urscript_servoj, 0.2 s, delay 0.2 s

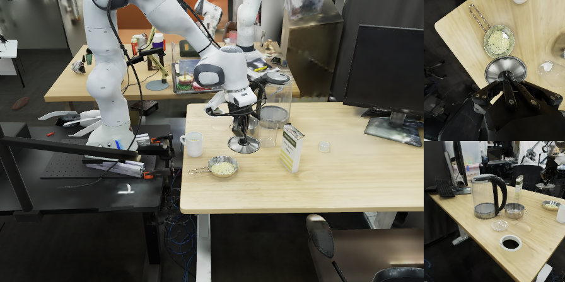R joints -3 3 -15 -139 -3 152 7, 505 -174 150, 16 -9 -98, 40 92 -2, 5. Camera 371 -1252 899, 1 82 -57, 100 -2 0
servoj([-0.0550, 0.0455, -0.2655, -2.4219, -0.0463, 2.6452, 0.1258])
rq_move(242)

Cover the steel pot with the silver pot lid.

servoj([-0.0173, -0.1285, -0.2413, -2.5719, 0.0533, 2.6491, -0.2952])
rq_move(255)
